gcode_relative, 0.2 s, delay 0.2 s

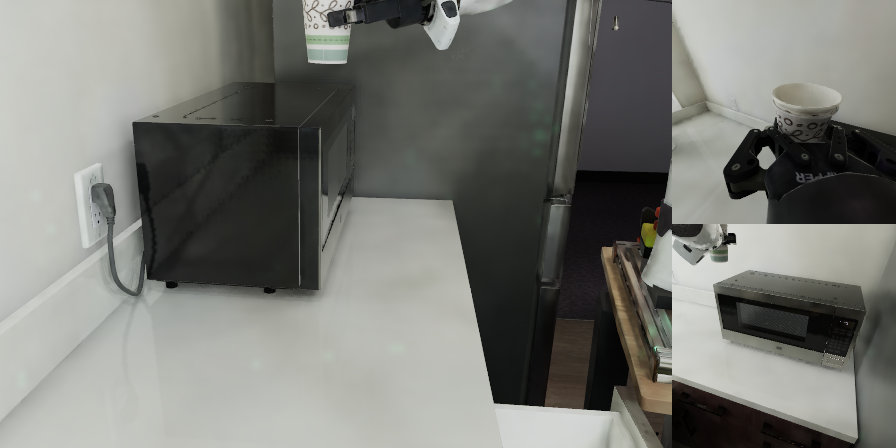R 603 157 459, 77 61 -19, 62 -79 1, 74. Camera 288 1116 466, 28 -91 -32, -96 -29 0

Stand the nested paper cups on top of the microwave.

G91 G1 X18.7 Y-4.1 Z-7.4 A0.0 B0.2 C-0.4 S73.0
